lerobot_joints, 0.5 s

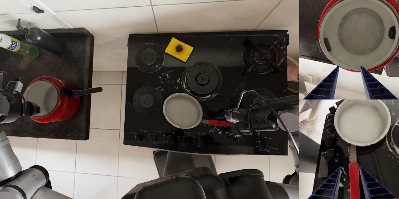R joints 25 -48 -30 -123 -107 91 -146, 179 -255 40, 13 77 -62, 88 -38 -29, 43. L joints -93 72 -62 -49 79 99 105, 477 482 199, 13 21 -97, -24 -94 -23, 50. Camera 280 -100 896, 11 12 -99, -31 -94 -15
{"right_j1.pos": 24.9, "right_j2.pos": -48.4, "right_j3.pos": -30.2, "right_j4.pos": -123.1, "right_j5.pos": -106.8, "right_j6.pos": 90.7, "right_j7.pos": -145.7, "right_grip.pos": 41, "left_j1.pos": -92.6, "left_j2.pos": 72.0, "left_j3.pos": -62.2, "left_j4.pos": -48.7, "left_j5.pos": 78.8, "left_j6.pos": 99.1, "left_j7.pos": 105.3, "left_grip.pos": 48}

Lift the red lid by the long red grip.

{"right_j1.pos": 24.7, "right_j2.pos": -48.0, "right_j3.pos": -29.4, "right_j4.pos": -122.4, "right_j5.pos": -106.2, "right_j6.pos": 90.6, "right_j7.pos": -146.4, "right_grip.pos": 40, "left_j1.pos": -93.5, "left_j2.pos": 70.4, "left_j3.pos": -63.1, "left_j4.pos": -46.6, "left_j5.pos": 77.7, "left_j6.pos": 99.5, "left_j7.pos": 106.1, "left_grip.pos": 48}
